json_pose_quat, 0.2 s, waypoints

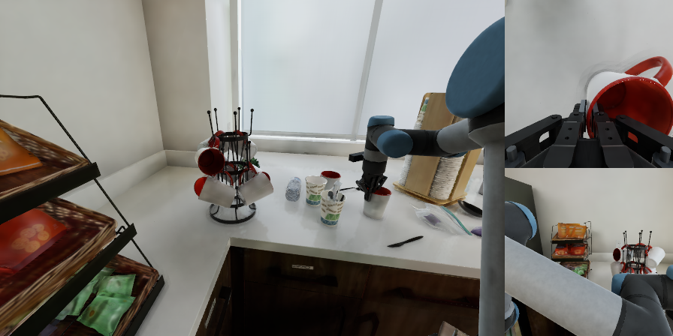R 420 -495 90, -4 -7 -100, -50 -86 9, 5. Camera 277 341 475, 62 -70 -36, -74 -67 1
{"arm": {"position": [0.420, -0.495, 0.090], "rotation": [0.042, 0.965, -0.258, -0.011], "gripper": 0.005}}

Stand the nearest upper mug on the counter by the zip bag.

{"arm": {"position": [0.420, -0.495, 0.089], "rotation": [0.041, 0.965, -0.258, -0.013], "gripper": 0.000}}
